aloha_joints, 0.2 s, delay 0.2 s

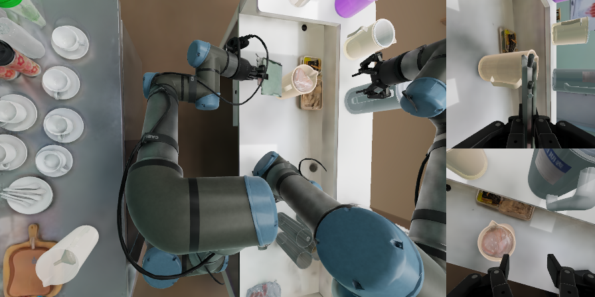R joints 32 -101 113 -106 -93 34, 322 -562 403, -3 -11 -99, -100 3 2, 55. L joints -111 -130 -97 -45 26 4, 463 -309 251, -32 -85 -42, -19 -38 90, 9. Camera 353 87 972, -13 -20 -97, -33 -92 23
[-1.939, -2.262, -1.690, -0.792, 0.455, 0.064, 0.11, 0.560, -1.764, 1.980, -1.856, -1.627, 0.589, 0.63]

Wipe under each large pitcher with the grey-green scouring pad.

[-1.929, -2.491, -1.455, -0.984, 0.482, 0.251, 0.00, 0.779, -1.681, 2.229, -2.248, -1.680, 0.692, 0.63]
